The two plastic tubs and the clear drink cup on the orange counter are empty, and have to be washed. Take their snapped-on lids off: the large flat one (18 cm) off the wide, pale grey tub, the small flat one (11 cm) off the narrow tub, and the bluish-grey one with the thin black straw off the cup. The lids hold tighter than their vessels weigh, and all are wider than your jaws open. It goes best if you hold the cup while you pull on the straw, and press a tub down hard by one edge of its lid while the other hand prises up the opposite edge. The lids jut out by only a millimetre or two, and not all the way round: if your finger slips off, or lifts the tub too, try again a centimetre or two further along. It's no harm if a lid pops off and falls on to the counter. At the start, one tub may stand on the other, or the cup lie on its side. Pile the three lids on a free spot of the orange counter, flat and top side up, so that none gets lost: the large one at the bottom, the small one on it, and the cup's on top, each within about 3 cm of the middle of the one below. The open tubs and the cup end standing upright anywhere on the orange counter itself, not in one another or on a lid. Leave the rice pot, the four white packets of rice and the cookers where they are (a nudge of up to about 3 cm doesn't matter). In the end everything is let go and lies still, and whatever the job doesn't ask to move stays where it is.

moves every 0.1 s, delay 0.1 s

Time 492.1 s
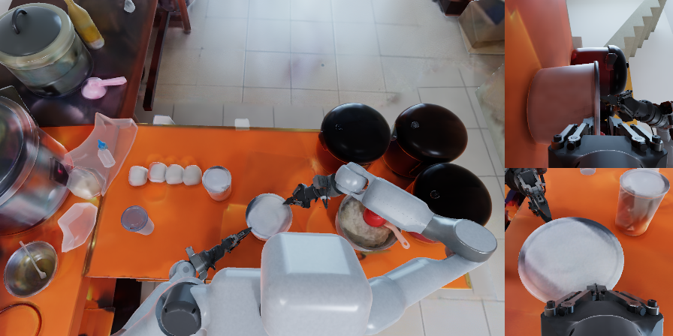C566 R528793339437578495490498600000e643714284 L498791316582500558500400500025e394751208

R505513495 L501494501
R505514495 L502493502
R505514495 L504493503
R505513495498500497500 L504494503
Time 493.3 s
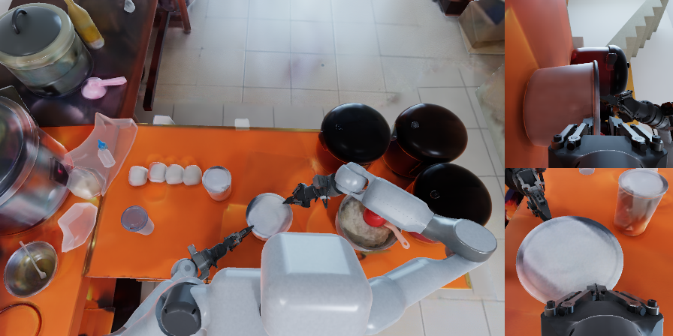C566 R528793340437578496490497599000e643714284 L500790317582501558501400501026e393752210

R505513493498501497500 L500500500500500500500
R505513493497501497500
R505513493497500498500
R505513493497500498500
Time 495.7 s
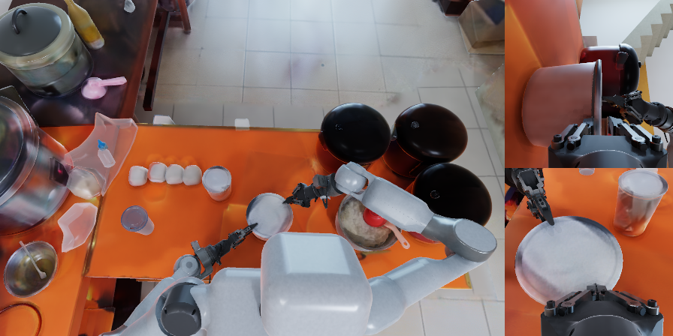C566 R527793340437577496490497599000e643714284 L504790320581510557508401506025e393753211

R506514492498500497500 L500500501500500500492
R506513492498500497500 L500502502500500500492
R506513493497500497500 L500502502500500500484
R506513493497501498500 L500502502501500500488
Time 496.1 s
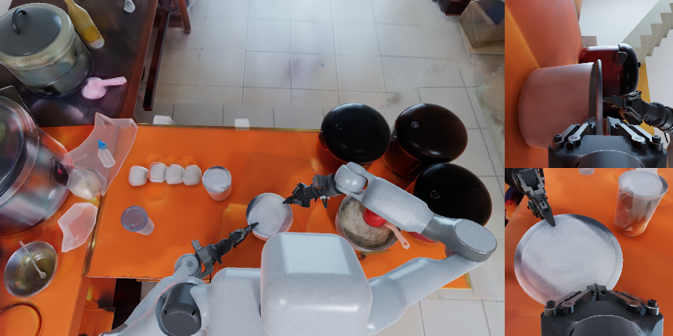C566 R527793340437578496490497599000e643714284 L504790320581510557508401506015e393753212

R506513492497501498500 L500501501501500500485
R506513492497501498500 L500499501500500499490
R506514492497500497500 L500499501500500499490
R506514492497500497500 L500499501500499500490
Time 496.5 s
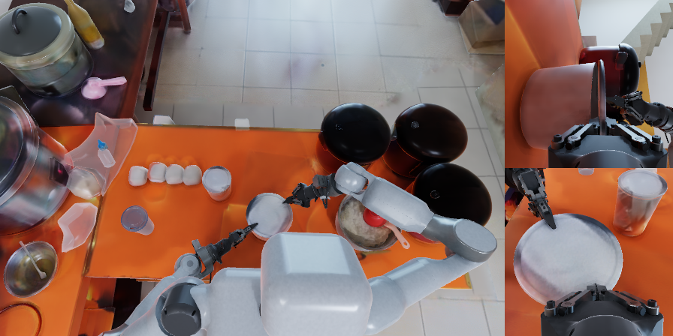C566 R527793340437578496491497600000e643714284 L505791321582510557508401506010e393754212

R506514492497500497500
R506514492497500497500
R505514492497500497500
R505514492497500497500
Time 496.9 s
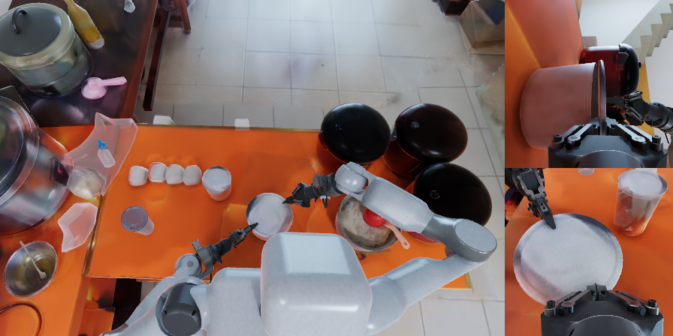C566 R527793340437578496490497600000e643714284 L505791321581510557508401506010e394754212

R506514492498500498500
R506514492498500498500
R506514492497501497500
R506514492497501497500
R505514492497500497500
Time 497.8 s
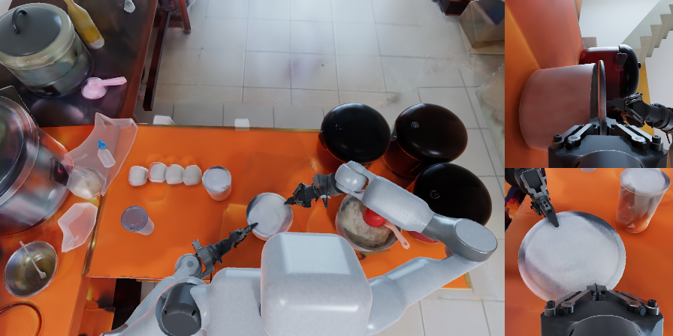C566 R529790339439579493490501599000e643713285 L504789321581509558508400506010e393753211

R491459517501501504500 L501484498
R480466523500501508500 L500473498
R465479529499500512500 L493465495
R453487534499500515500e479505534 L484465491499502501490
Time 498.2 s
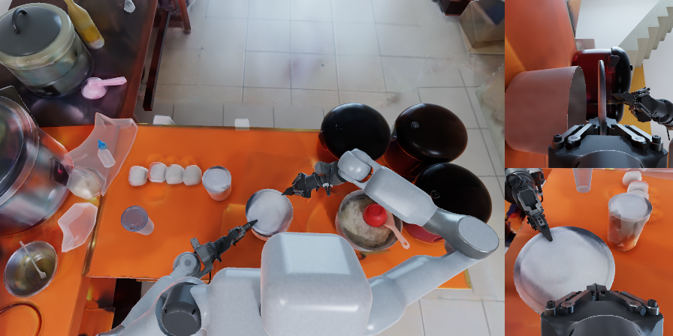C566 R522776348431572494491499600000e640712290 L503779321581509559507400506010e391746210

R449494532497500515500e473509538 L465482485498502504490
R449496531497499513500 L451497480497501505490
R446498528499499506500 L443505480496500506490
R443499524 L441506481496500506490
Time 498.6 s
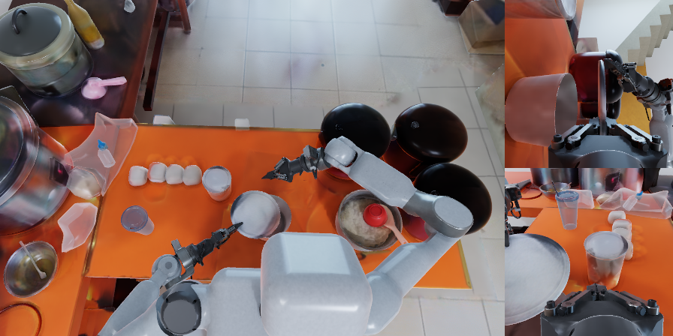C566 R502775362420559494492500600000e628714305 L485773315581514557512401508010e387726203

R438498517500499493500 L440506481496500505490e505449483
R438502514501499487500 L439506482496499505490e503449490
R437500510503497484500 L447514482495500506490
R440504509503498482500 L451520484496500505490
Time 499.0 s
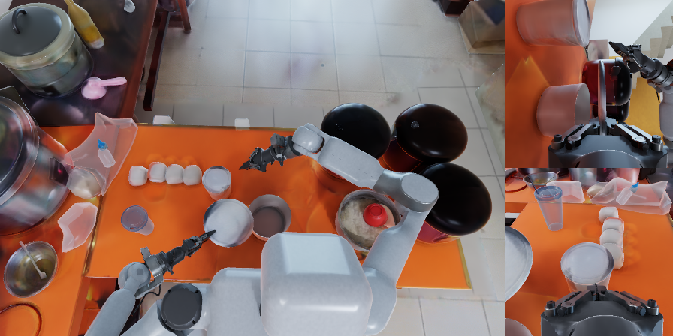C566 R480776370431572494492501600000e609711321 L462774308580522556518402512010e389711197

R458509505503498489500 L464534489497500503490e486485517
R476515500502498495500e469482510 L474548492497499502490e475490532
R494518501e486485504 L487557491496500501490
R500513501 L491559493497500501490
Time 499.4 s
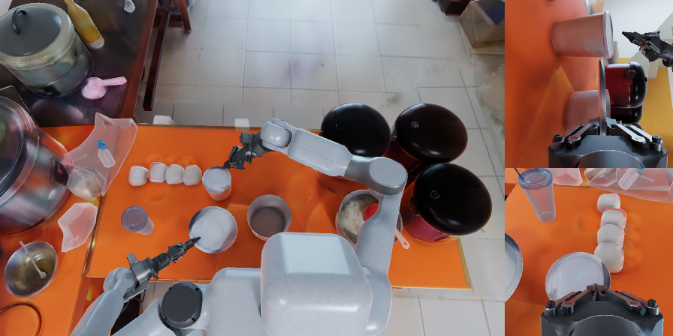C566 R468782372439579494491500600000e593706329 L451790306579525556521403514010e384708204

R501506500 L495546496
R500502500 L496535497e483507532
Re497487500 L498524497e486502528
Re497485500 L499519496
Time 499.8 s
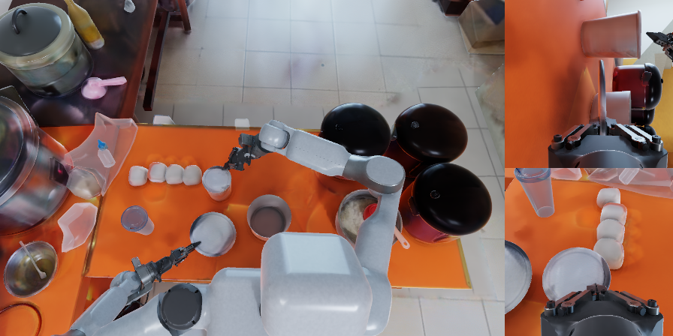C566 R468784372439579494491500600000e591703329 L450805305579526556522403514010e378712215

R502499501 L499511497
L500505498
L500503498
L499502499
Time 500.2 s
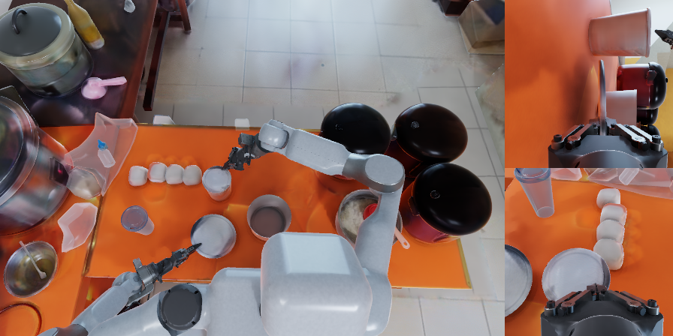C566 R468783372439579495491500600000e591701329 L450806305579526556522403515010e377713218

L499502499
L499502499
hold
hold
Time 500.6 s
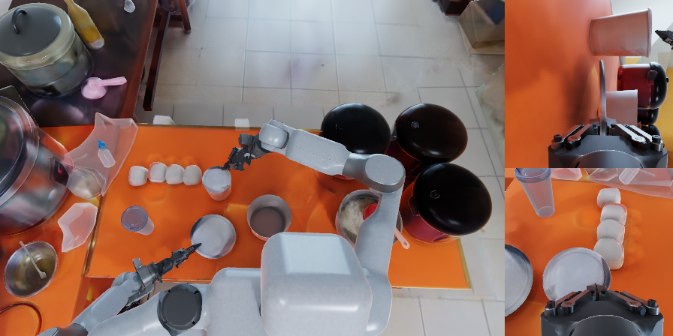C566 R468783372439579495491500600000e591701329 L450807305579527556522404515010e377713218

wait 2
L501503499
L501506499
L500511500
L500513500
L500509499499500500514
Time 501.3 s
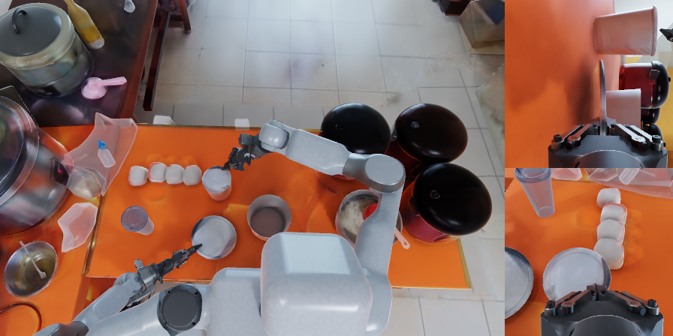C566 R468783372439579495491500600000e591701329 L450811304579526555522404515010e376714220

L500504499499500501506
L497508498493500509512
L495513496487500518506
L496509496487500519511
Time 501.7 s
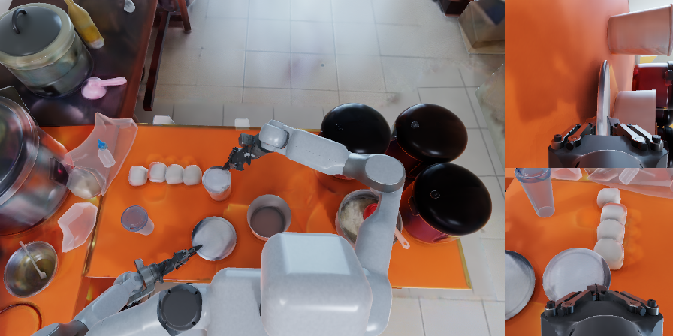C566 R468783372439579495491500600000e591701329 L448816303574543552535410526022e377712218

L497506496488500517508
L495502494493500509505
L493497493
L488500491e508500485
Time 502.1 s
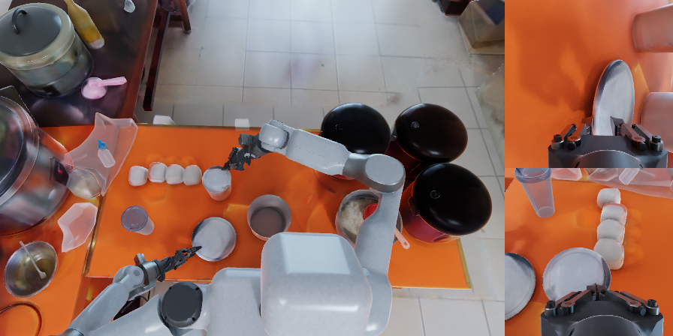C566 R468783372439579495491500600000e591701329 L446817301566559546548419534029e380707212

L486500491e509500484
L488493494
L490488495
L494488496
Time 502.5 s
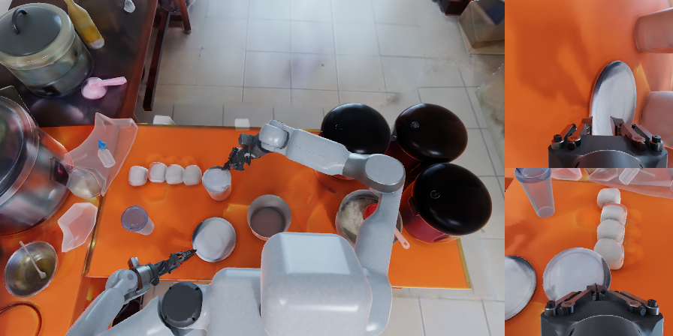C566 R468783372439579495491500600000e591701329 L442814298566559546548419535029e382705207

L496491497
L498495498
hold
hold
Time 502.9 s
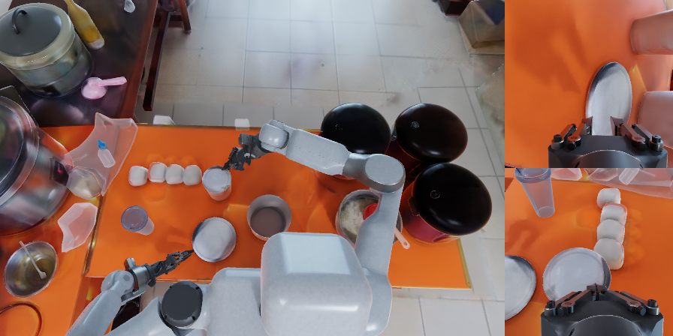C566 R468783372439579495491500600000e591701329 L441812298566559547548419535029e384704204

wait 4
L502495509503497498500
L505490519506494496500
L510481533511490492500
L512475542514486489500
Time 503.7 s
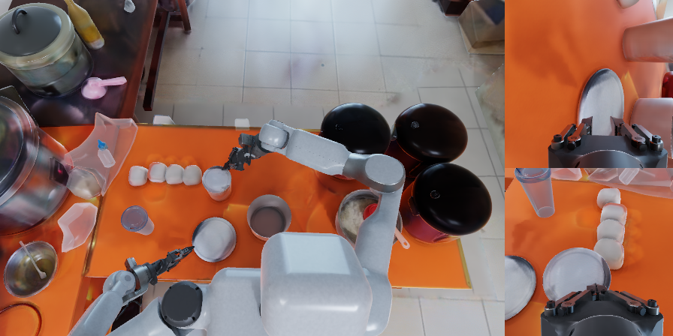C566 R468783372439579495491500600000e591701329 L443806308564547560537412530029e384709203

L513474545515485488500
L514474545515486488500
L514474544515486488500
L514473544515486488500
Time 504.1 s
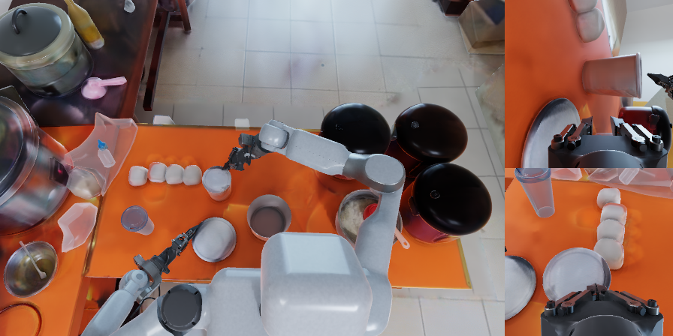C566 R468783372439579495491500600000e591701329 L448797324556525579518403518029e385720204

L514474544514486489500
L514475544514487489500
L513483535509492492500
L510492527504496496500
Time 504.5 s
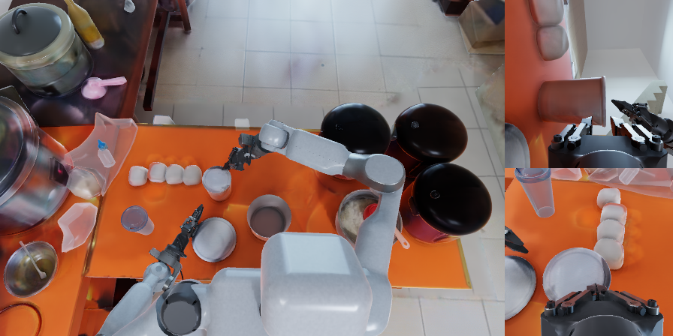C566 R468783372439579495491500600000e591701329 L453787341543502590501400502029e387736207

L506498518
L505500512e504515504
L501501506
L500500502
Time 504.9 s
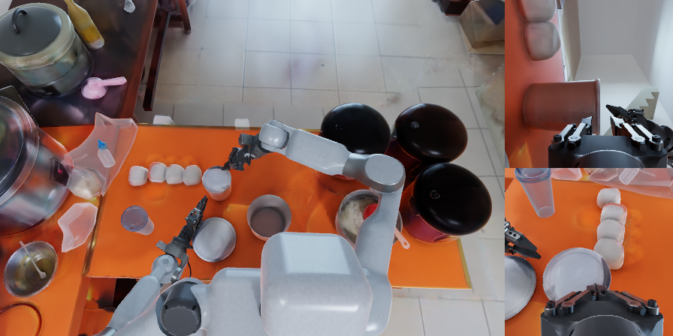C566 R468783372439579495491500600000e591701329 L456786346542501591500400501029e388743209

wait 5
R500502500
R499506501
R499508501
R499509500
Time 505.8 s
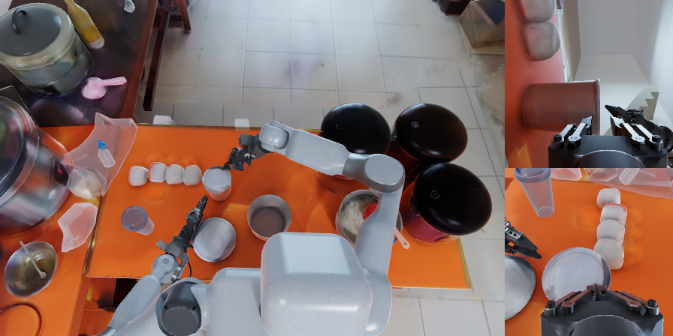C566 R468785372439579495491500600000e591701329 L456786346542501591500400501029e389743209

R499509500e495495501
R499509500e495493501
R501507501
R501507501
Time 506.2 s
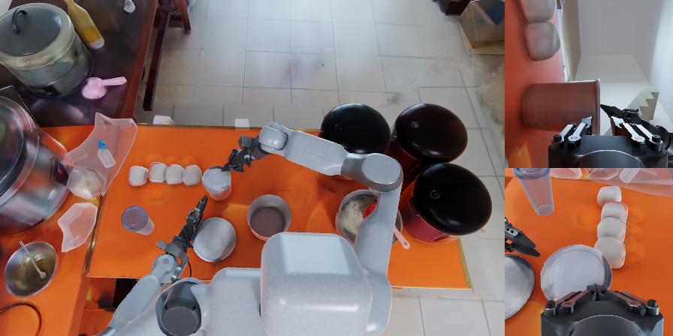C566 R468787372438579494491500600000e590700329 L456786346542501591500400501029e389743209

R501509501
R501510500
R502510500
R503511499
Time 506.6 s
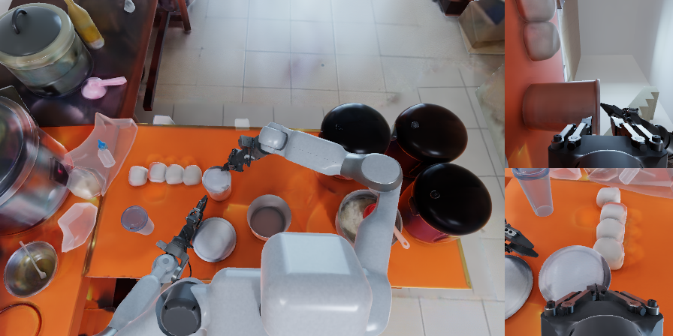C566 R467787373438578495491499600000e589700330 L456786346542501591500400501029e389743209

R503512499
R503513499
R503514499
R504515498
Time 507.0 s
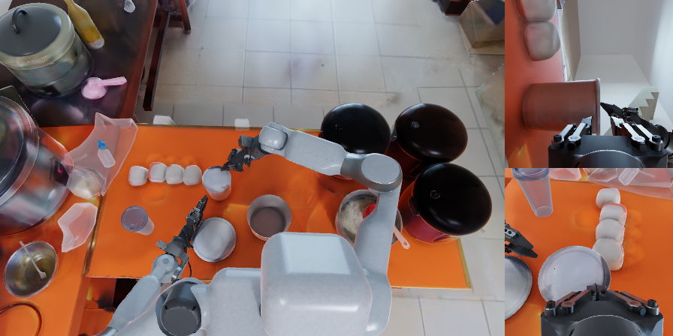C566 R467787373437578495491499600000e589701330 L456786346542501591500400501029e389743210

R504515498
R504516497
R505516497
R505516497
R505517497
R505517497
R505518497 L502500505
R505518496 L504500509
R506518496 L505499513
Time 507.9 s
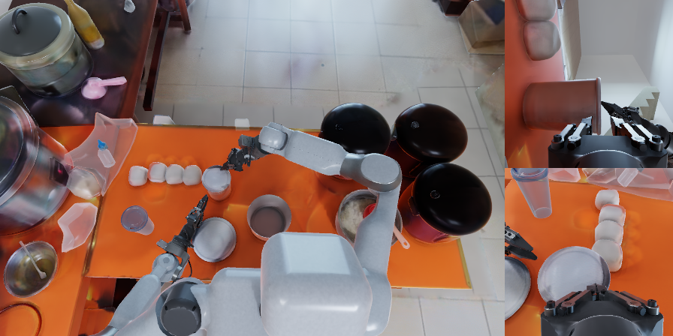C566 R466787374437577495491499600000e589701330 L457787348542501591500400501029e389745211

R506518496 L507499516
R506518496 L505498512
R506518496 L503498506
R506518496
